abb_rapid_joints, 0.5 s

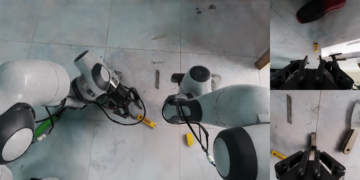R joints -7 12 15 -150 -6 160 8, 421 -234 26, -1 1 -100, 8 -100 -1, 18. L joints -3 18 -24 -135 -54 132 -43, 360 -32 84, -35 -60 -73, 88 -48 -2, 50. Camera 75 -49 1090, 36 3 -93, 8 -100 0
T_ROB_R: MoveAbsJ [-7.1,11.6,14.8,-150.3,-5.8,160.2,8.1], vmax, fine, tool0;
T_ROB_R: g_MoveTo 17.8;
T_ROB_L: MoveAbsJ [-2.6,17.9,-24.2,-135.1,-54.0,132.1,-43.1], vmax, fine, tool0;
T_ROB_L: g_MoveTo 49.8;

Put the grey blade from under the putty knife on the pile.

T_ROB_R: MoveAbsJ [-6.9,11.0,14.8,-150.3,-7.5,160.2,10.3], vmax, fine, tool0;
T_ROB_R: g_MoveTo 17.2;
T_ROB_L: MoveAbsJ [-2.4,20.6,-24.9,-134.1,-57.8,134.1,-40.8], vmax, fine, tool0;
T_ROB_L: g_MoveTo 49.7;
